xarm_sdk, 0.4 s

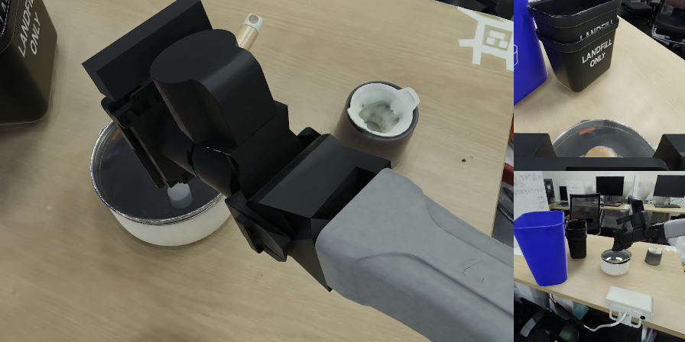R 668 65 129, 89 8 -46, 9 -100 0, 34. Camera 403 153 559, 35 -29 -89, -63 -77 1
arm.set_servo_cartesian([668.0, 64.7, 129.4, 179.9, -62.7, 5.5])
arm.set_gripper_position(388)

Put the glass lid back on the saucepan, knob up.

arm.set_servo_cartesian([668.5, 64.4, 131.2, 180.1, -63.4, 5.0])
arm.set_gripper_position(327)
